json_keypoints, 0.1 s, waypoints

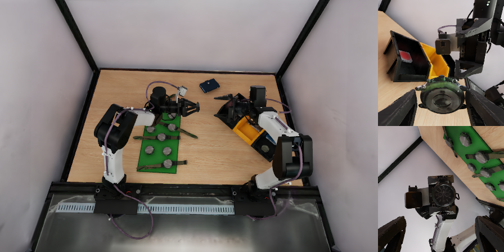R 341 -127 208, 27 91 -31, -68 -5 -73, 73. L 353 -34 184, 7 -99 -8, -76 -11 65, 52. Camera -203 19 972, 50 -2 -87, 1 -100 3
{"right": {"points": [308.6, -236.3, 245.0, 372.2, -124.4, 242.3, 308.9, -128.8, 174.1]}, "left": {"points": [343.8, 85.0, 194.2, 325.5, -38.1, 207.4, 379.6, -30.3, 161.1]}}

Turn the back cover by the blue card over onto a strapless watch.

{"right": {"points": [260.5, -284.0, 253.8, 341.3, -189.8, 218.8, 276.3, -206.3, 152.0]}, "left": {"points": [334.3, 126.2, 201.3, 350.9, 5.7, 180.3, 385.5, 31.1, 141.6]}}
